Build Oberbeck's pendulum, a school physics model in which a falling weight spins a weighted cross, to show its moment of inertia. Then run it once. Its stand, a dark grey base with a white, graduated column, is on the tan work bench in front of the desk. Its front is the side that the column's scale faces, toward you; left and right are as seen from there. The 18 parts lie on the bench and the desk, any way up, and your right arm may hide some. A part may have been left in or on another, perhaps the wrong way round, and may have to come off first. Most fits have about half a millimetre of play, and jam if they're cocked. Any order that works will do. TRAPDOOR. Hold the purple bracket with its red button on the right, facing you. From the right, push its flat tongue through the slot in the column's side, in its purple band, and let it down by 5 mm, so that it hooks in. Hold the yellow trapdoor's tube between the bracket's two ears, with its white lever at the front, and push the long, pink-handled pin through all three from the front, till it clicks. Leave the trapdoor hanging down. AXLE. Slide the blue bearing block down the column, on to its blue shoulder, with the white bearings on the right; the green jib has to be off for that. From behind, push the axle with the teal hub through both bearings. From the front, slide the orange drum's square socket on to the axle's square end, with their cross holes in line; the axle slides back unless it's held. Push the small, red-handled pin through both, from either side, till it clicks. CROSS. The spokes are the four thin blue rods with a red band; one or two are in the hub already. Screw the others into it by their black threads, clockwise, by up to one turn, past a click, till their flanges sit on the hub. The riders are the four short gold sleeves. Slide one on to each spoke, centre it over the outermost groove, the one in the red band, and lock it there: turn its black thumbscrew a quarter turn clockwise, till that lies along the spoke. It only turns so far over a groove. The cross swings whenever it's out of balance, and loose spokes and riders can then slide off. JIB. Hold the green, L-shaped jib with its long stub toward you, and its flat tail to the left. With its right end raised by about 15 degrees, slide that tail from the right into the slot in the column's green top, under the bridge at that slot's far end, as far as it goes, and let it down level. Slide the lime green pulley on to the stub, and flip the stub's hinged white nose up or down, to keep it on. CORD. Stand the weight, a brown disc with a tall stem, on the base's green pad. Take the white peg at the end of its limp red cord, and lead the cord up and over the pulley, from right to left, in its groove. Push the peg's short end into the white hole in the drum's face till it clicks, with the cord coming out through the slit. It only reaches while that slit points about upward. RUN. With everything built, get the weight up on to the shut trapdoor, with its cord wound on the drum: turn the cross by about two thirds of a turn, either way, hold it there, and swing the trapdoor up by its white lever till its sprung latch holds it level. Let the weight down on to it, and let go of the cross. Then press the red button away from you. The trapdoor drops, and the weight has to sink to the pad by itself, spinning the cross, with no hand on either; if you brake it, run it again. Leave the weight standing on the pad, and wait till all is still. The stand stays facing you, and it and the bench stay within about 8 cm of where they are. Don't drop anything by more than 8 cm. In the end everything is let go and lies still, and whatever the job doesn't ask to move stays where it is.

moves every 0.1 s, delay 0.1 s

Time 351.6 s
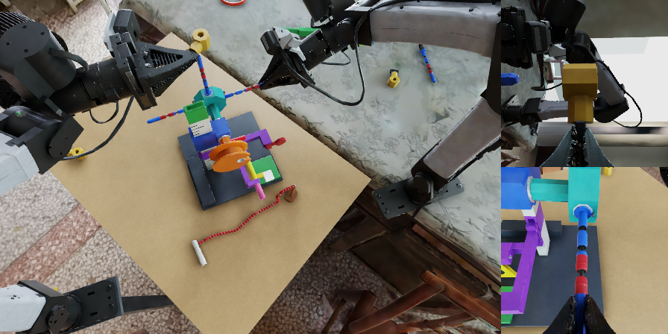C569 R501634346418548470464498593007 L476590328593501538502400498005

L500500497503503497497
L500500498503502498497
L500499499503502498497
L499499499503502498497
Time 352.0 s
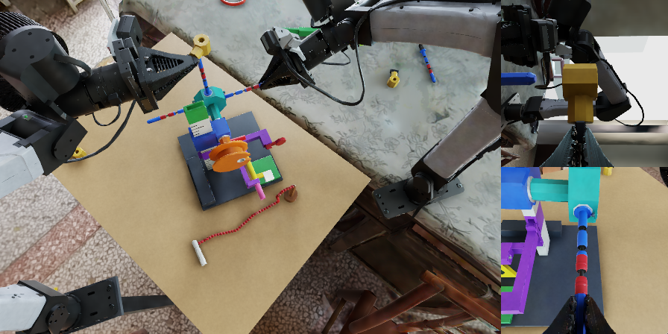C569 R501634346418548470464498593007 L476593327593502537502400499005

L499498499504501498497
L499496499504501498497
L500493499504501498497
L500491499504501497497
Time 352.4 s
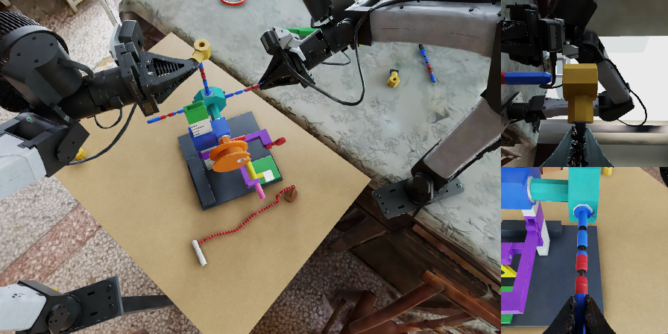C569 R501634346418548470464498593007 L476595327593502537502400500005

L500491499504501497497
L500491499504501498497
L500493499503501498497
L500495499
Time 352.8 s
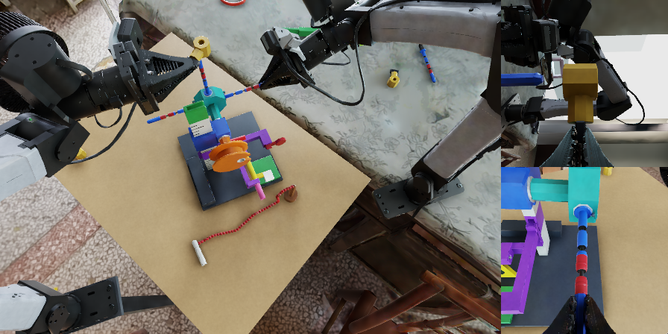C569 R501634346418548470464498593007 L476594327593500536501400497005

L500497500
hold
hold
hold
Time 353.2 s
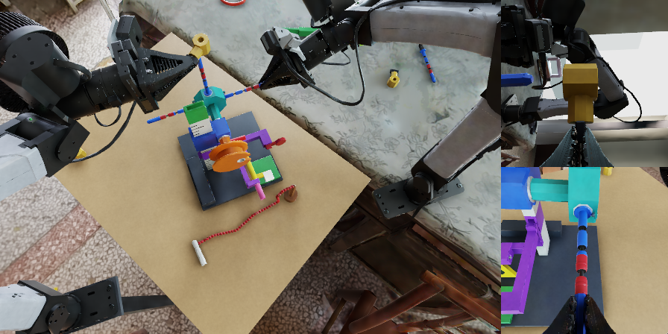C569 R501634346418548470464498593007 L476593327593498536500400495005

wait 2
L499502500
L498504501498500499497
L496505501
L496507501497500498497
L496506501
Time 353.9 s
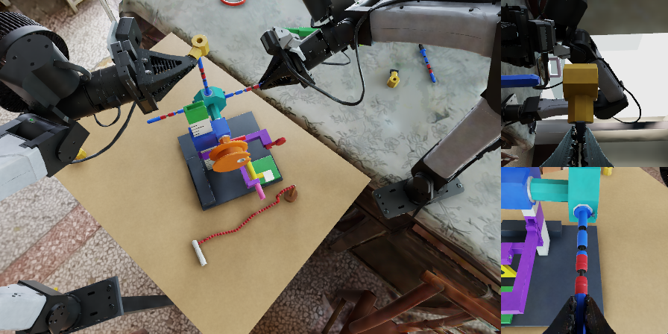C569 R501634346418548470464498593007 L475594328593498536499400497005

L497505501498501498497
L497504501
L496504501499501498497
L497503500
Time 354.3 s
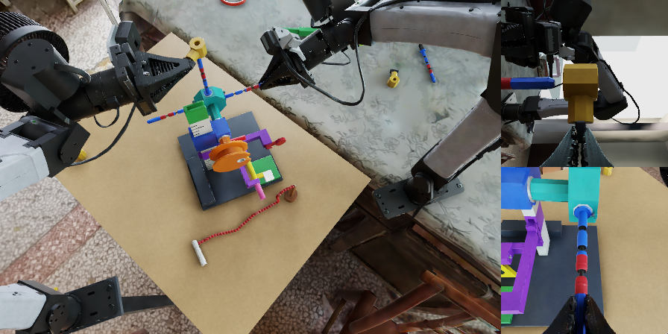C569 R501634346418548470464498593007 L474596328593497536497400499005

L499502499
hold
hold
hold
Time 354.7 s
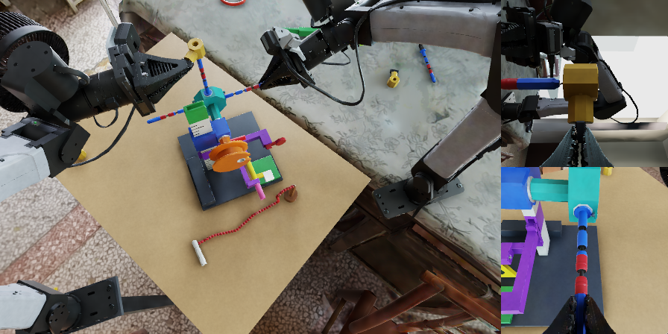C569 R501634346418548470464498593007 L473596328593496536496400500005

hold
hold
hold
hold
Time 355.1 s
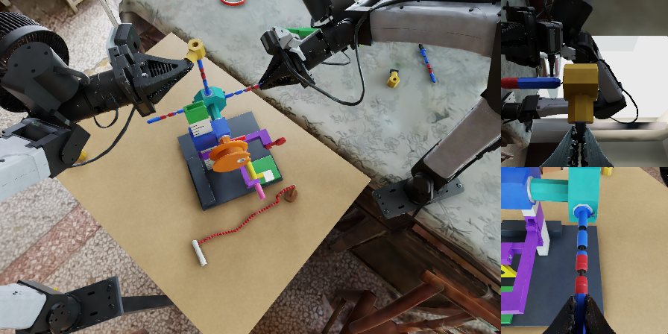C569 R501634346418548470464498593007 L473596328593497536496400500005

hold
L500501499
L500503499
L500504499499500500497
L500504500
L500503500
hold
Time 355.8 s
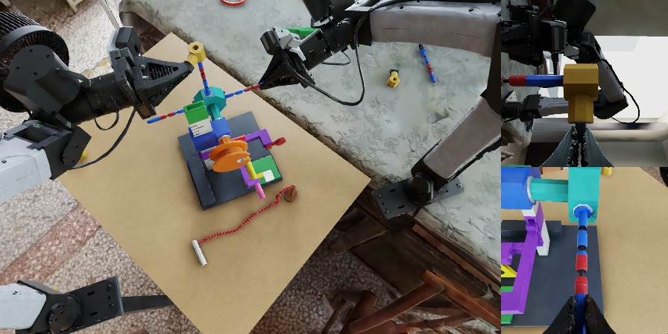C569 R501634346418548470464498593007 L473598328593497536496400500005

hold
hold
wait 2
L500501501498500499497
L500501501
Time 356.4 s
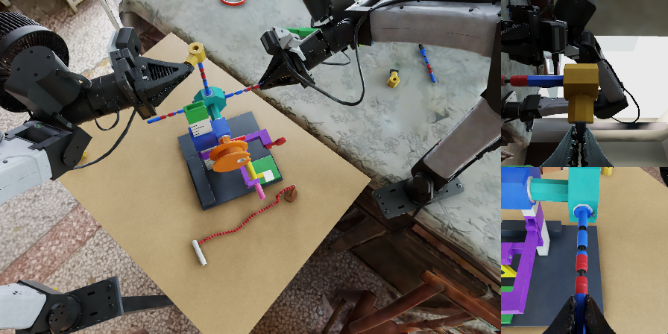C569 R501634346418548470464498593007 L473598328593497536496400500005

L500502501
L500503501498500499497
L500503501
L500504500
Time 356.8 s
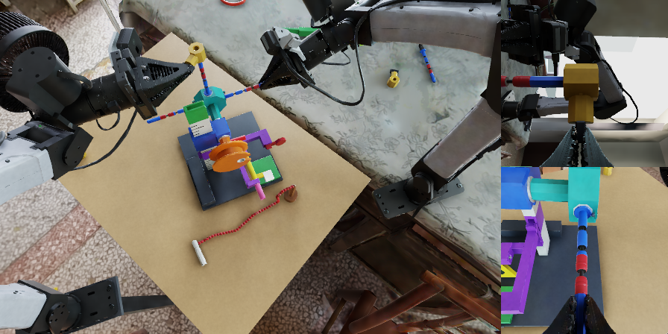C569 R501634346418548470464498593007 L473599328593496536495400503005

L500504500
L500503500
L500503500
L500504500
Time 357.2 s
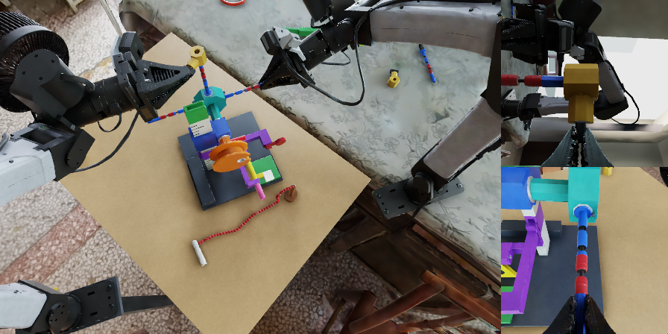C569 R501634346418548470464498593007 L473600328593497536495400504005

L500505500
L500507500
L500505501
L500505501
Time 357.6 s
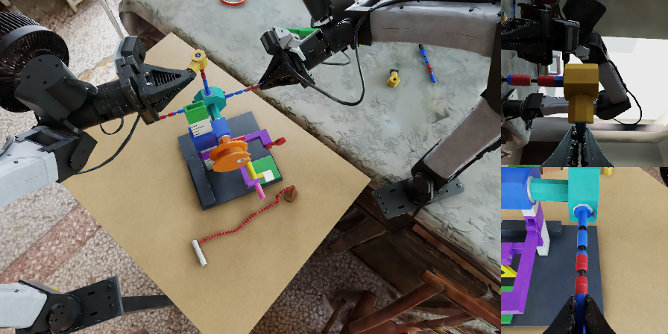C569 R501634346418548470464498593007 L473603328593497536495400504005

L500504500
L500504500
L500506500
L500506500
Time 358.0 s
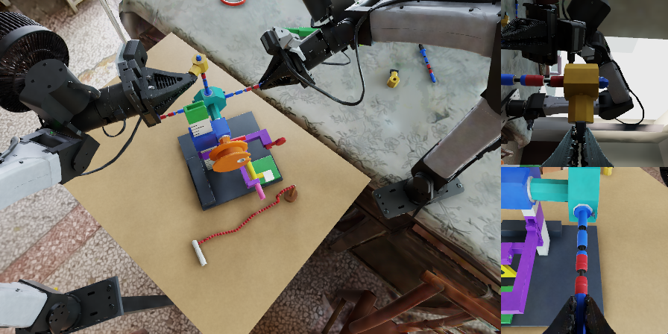C569 R501634346418548470464498593007 L473604328593497535495400504005

L500505501
L501505501
L501506501
L500505500
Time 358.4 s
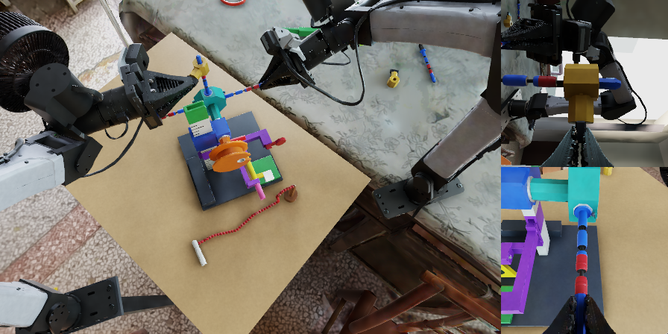C569 R501634346418548470464498593007 L473607328593497535495400504005

L500506500
L501505500
L501503500
L501503500
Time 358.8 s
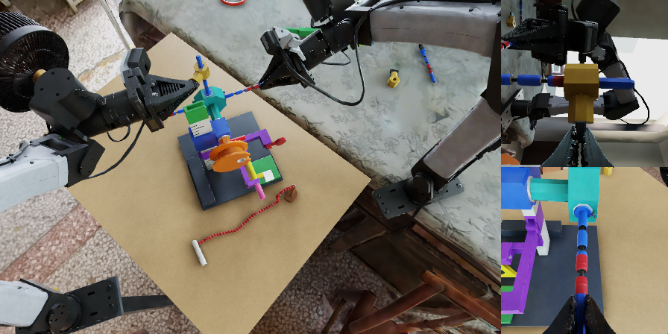C569 R501634346418548470464498593007 L473609328593497535495400504005

L501502500
hold
hold
hold
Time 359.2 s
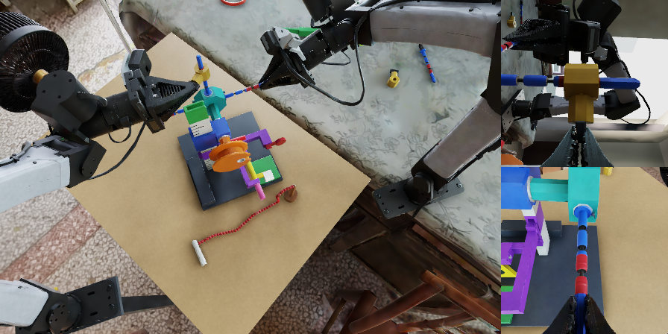C569 R501634346418548470464498593007 L473610328593496535495400504005

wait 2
L498499503502499501509
L496498505504498502500
L495496506504499502500
L494494507504499501500
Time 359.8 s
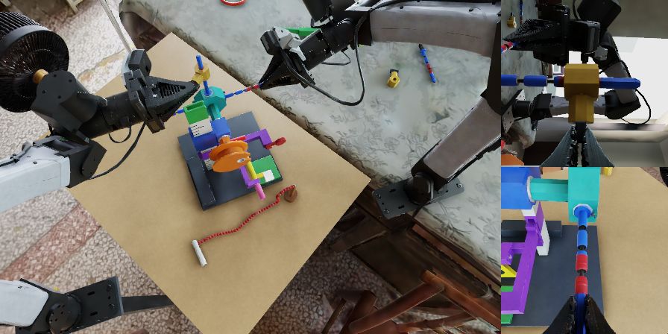C569 R501634346418548470464498593007 L473610328593496535495400502005

L493494508503499501500
L493494509
L492494510
L492494512
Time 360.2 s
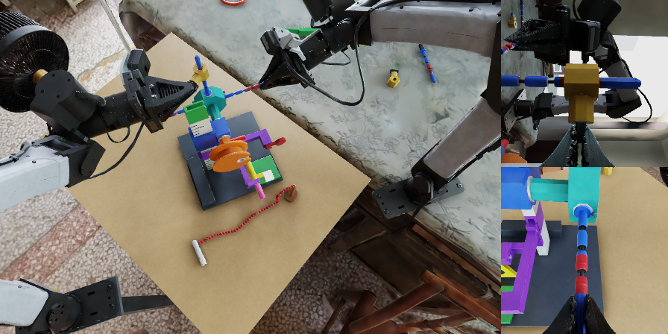C569 R501634346418548470464498593007 L473610328594497535496400502005

L491494514
L490494515502498501500
L490495515502497501500
L490495516502496501500
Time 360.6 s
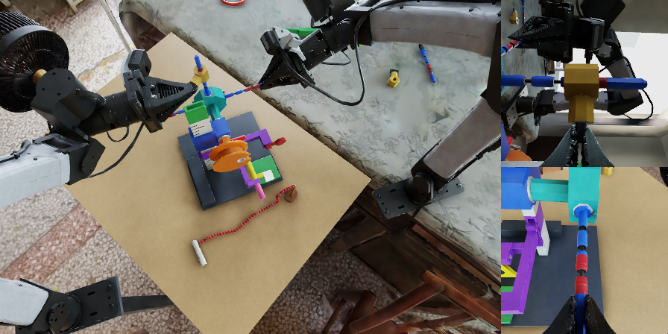C569 R501634346418548470464498593007 L472611328595497532496400503005

L490496518501495501500
L489496519501495501500
L489495519502495501500
L489494518502494500500
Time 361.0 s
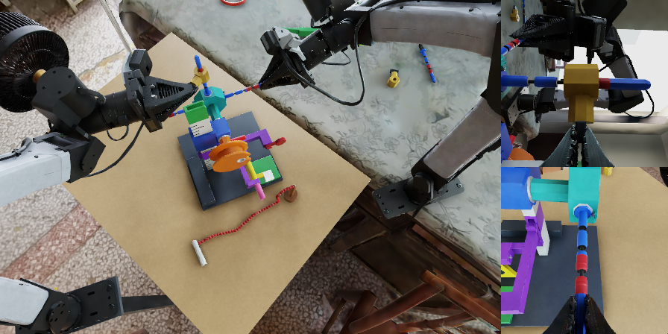C569 R501634346418548470464498593007 L472612328595497530496400503005

L489494518502493500500
L489493518502493500500
L489493518502493500500
L490493517502493500500
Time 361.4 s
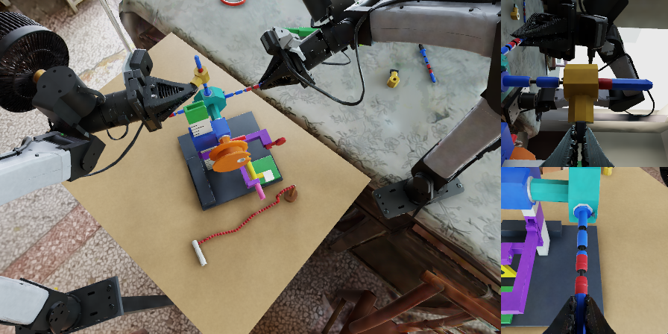C569 R501634346418548470464498593007 L472612329596498529496400503005

L491494516501493500500
L493494514501493500500
L496495511501494500500
L499497507501496500500
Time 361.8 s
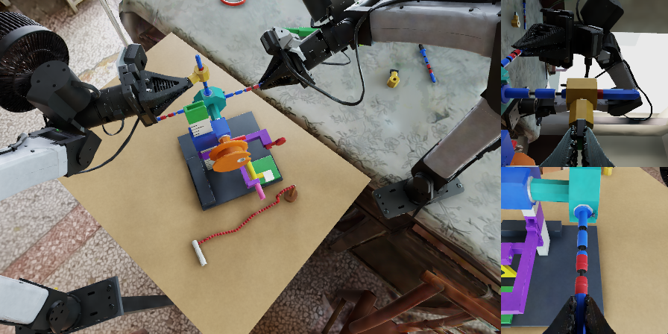C569 R501634346418548470464498593007 L470610332594497533496400502006

L501499503
hold
L503501497
L504502494499503500500
